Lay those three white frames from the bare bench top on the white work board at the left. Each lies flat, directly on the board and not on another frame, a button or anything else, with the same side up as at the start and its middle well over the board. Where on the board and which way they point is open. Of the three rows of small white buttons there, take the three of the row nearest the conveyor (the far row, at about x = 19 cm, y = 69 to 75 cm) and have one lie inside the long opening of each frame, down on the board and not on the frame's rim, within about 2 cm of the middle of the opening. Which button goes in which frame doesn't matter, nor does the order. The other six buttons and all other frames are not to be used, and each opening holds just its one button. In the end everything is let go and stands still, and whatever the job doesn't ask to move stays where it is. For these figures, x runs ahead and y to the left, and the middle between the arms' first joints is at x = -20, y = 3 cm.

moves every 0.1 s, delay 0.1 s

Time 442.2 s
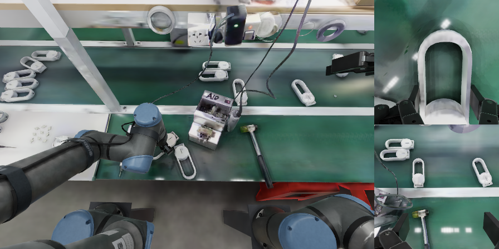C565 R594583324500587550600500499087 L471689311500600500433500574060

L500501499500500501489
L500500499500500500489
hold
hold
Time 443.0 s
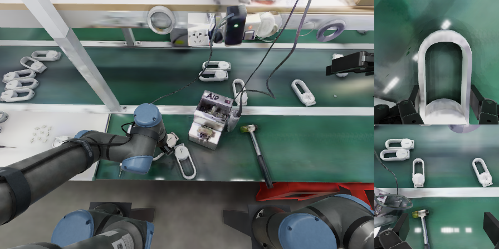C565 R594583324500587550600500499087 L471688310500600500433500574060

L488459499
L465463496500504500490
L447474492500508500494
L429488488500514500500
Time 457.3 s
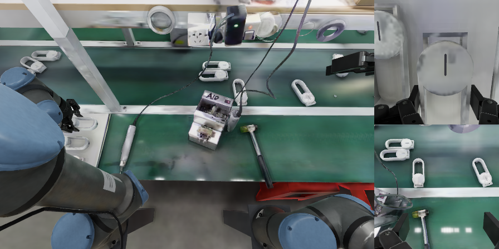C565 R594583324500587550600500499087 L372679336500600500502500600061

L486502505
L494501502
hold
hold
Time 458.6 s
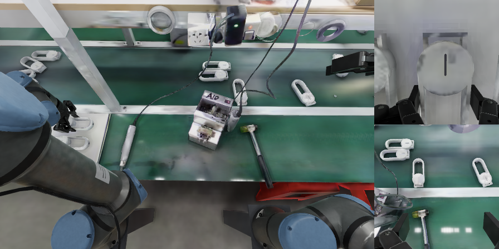C565 R594583324500587550600500499087 L369686337500600500502500600070

hold
hold
hold
L501493499
L500485500
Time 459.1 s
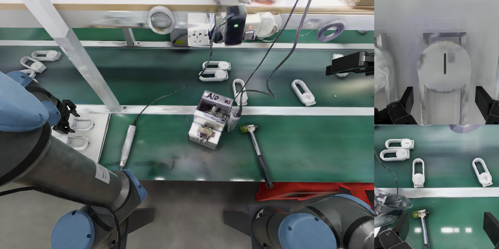C565 R594583324500587550600500499087 L369686337500600500502500600075

L496469499
L491459499
L471459495
L454467492
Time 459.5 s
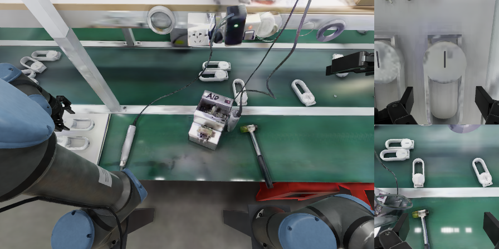C565 R594583324500587550600500499087 L366673336500600500502500600075

L442480488
L442488488
L455496490
L468497494
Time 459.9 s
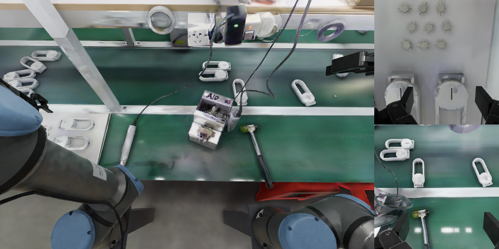C565 R594583324500587550600500499087 L348668333500600500502500600075

L487499497
L494499499
hold
hold
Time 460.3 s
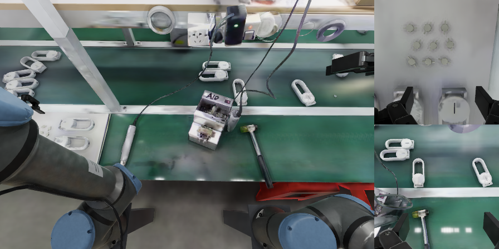C565 R594583324500587550600500499087 L342668332500600500502500600075

L494505501500500500460
L488511503500499500460
L475523508500497500460
L467531511500495500464
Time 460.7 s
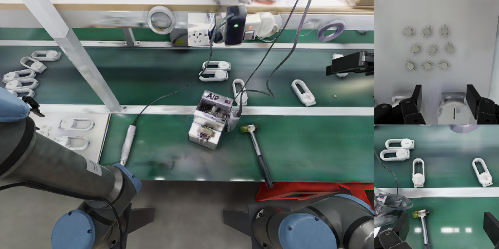C565 R594583324500587550600500499087 L339671333500600500501500600040

L469529510500496501480
L478521507500497501487
L489509503
L495504501
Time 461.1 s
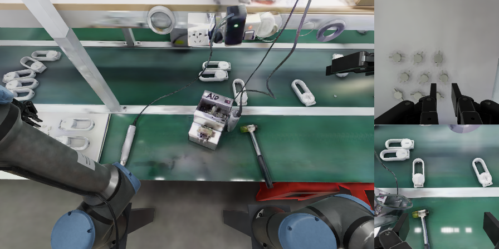C565 R594583324500587550600500499087 L330680336500600500497500600020

hold
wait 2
L500506500500498500500
L500512500500495500500
L500517500500495500500
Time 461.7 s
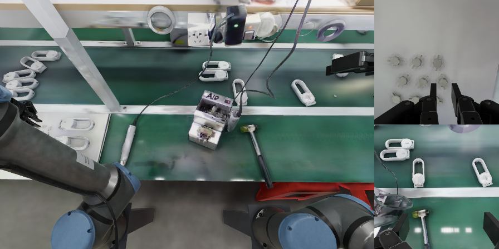C565 R594583324500587550600500499087 L330682336500600500494500600020

L500516500500497500500
L500512500
L500508500
L500506500
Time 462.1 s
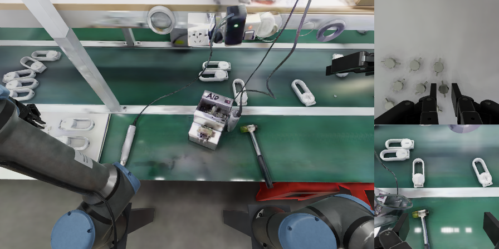C565 R594583324500587550600500499087 L330686336500600500492500600020

L500505500
L500503500500500499484
L501501500500500499484
L501501500500500500485
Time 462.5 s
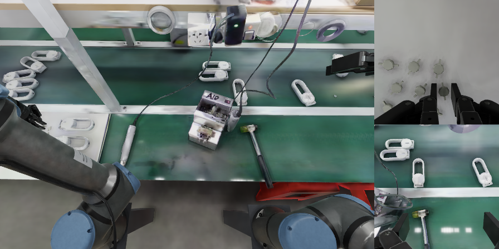C565 R594583324500587550600500499087 L330687336500600500492500600012

L500501500500500500492
L500500500500500500492
L501500500500500500492
hold
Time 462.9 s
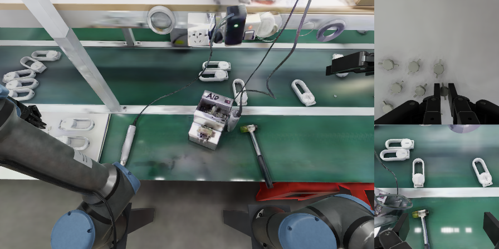C565 R594583324500587550600500499087 L330687336500600500492500600012

hold
L500493500
L500485500
L503472495500507500490
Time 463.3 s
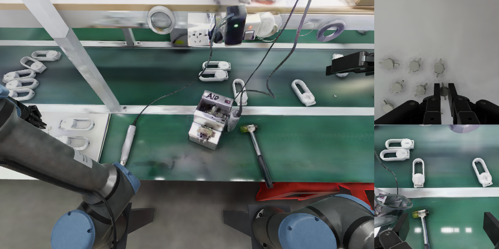C565 R594583324500587550600500499087 L330686336500600500492500600012

L506465491500515500490
L517471476500529500490
L525483465500536500490
L531494457500543500490
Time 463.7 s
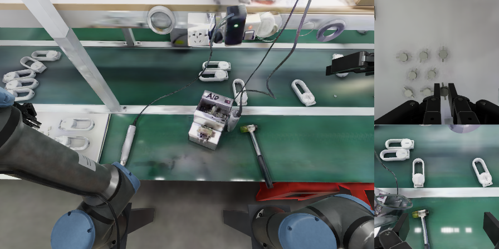C565 R594583324500587550600500499087 L334677330500600499515501599012

L529498459501544500490
L529501460501546500490
L528501461501546500490
L529500460500546501490
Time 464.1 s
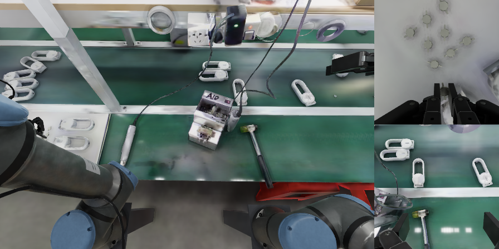C565 R594583324500587550600500499087 L346677313501600500571500570012

L529501459500545501490
L531501457500541501490
L531502456500538500490
L524501466500525500490
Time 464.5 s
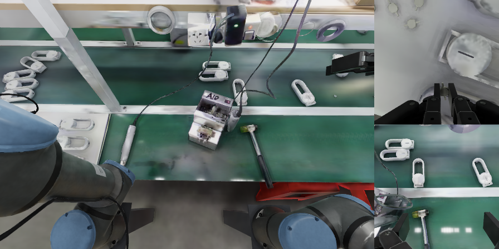C565 R594583324500587550600500499087 L356677300500600500596500529012

L517501476500514500490
L507500490500503500490
L503499495
hold
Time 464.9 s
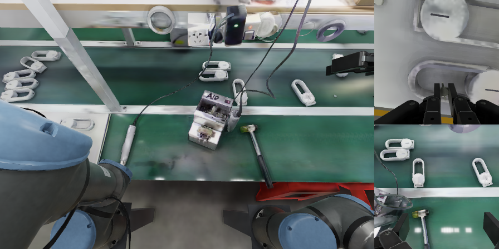C565 R594583324500587550600500499087 L362678292500600500599500512012

hold
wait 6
L500508500
L500515500
L501523500
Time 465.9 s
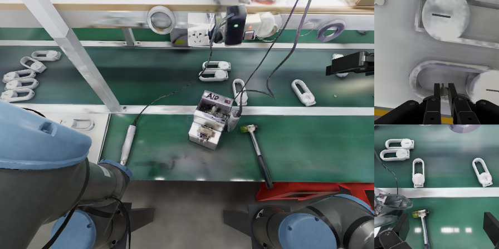C565 R594583324500587550600500499087 L362679292500600500599500512012

L501523500
L501519500
L501514500
L501507500500500500514
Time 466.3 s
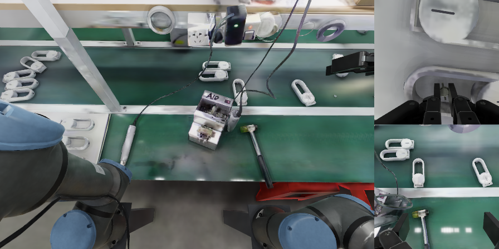C565 R594583324500587550600500499087 L362686292500600500599500512012

L502504500500500500513
L502501500500500500513
hold
hold
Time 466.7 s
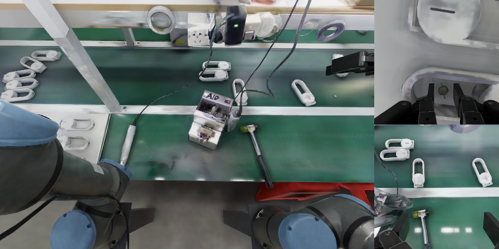C565 R594583324500587550600500499087 L362687292500600500599500512025

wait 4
L500493500
L500486500
L498474502
L497468504500501500500
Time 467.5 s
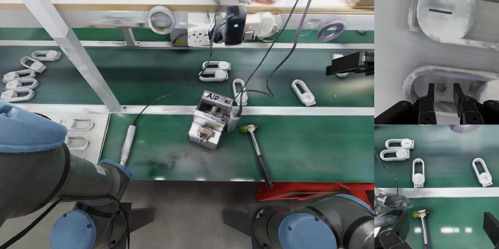C565 R594583324500587550600500499087 L362684292500600500599500512025

L489473517500505500500
L482483529500508500500
L472498546500514500500
L468505554500518500500
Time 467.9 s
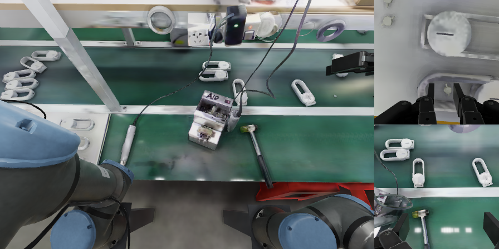C565 R594583324500587550600500499087 L356675301500600500600500503025

L464510560500522500500
L464510560500522500500
L467509555500519500500
L470509550500515500500
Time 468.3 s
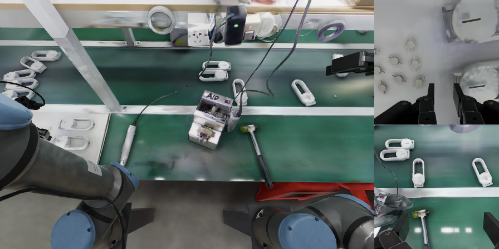C565 R594583324500587550600500499087 L343678323499600500597501476025

L479506535500509499500
L486505524500505499500
L494502510
L497502505
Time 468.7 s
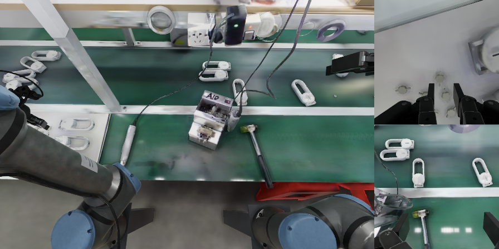C565 R594583324500587550600500499087 L337680333500600500595500468025

hold
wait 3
L500506500
L500512501
L500516501
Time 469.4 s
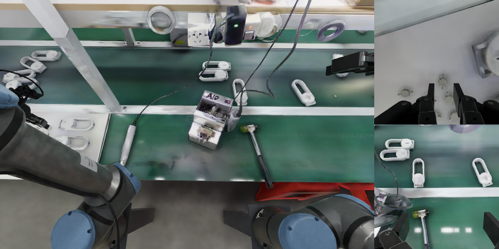C565 R594583324500587550600500499087 L337682333500600500595500468025

L501516500
L501512499
L501509499
L501505500
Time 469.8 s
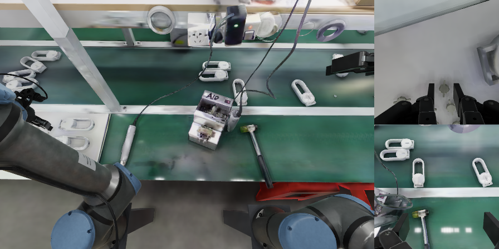C565 R594583324500587550600500499087 L337686333500600500595500468025

L501505500
L501503500500500500479
L500502499500500500479
L500501499500500500481
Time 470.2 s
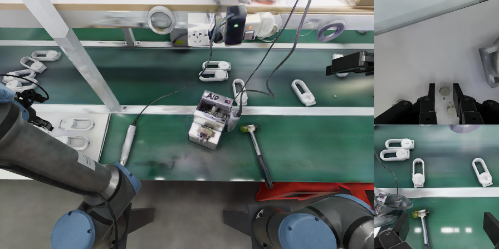C565 R594583324500587550600500499087 L337687333500600500595500468012

L500500499500500500492
L500500500500500500492
L501501499500500500492
L501493500
L500485500
L506472497500499500490
L511465494500498500490
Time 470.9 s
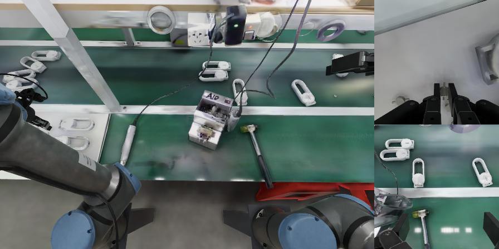C565 R594583324500587550600500499087 L338685333500600500595500468012

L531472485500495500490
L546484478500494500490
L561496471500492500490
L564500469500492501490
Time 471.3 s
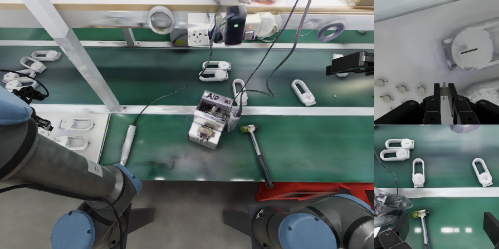C565 R594583324500587550600500499087 L352676326501600500597499475012

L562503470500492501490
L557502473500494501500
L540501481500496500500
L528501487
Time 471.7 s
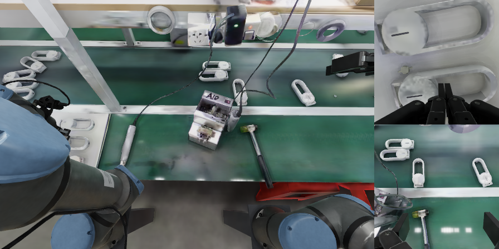C565 R594583324500587550600500499087 L373677316500600500599500483002

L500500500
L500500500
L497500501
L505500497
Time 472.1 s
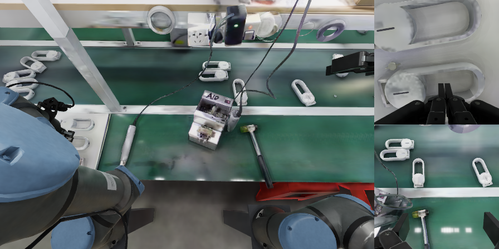C565 R594583324500587550600500499087 L375678315500600499599500483002

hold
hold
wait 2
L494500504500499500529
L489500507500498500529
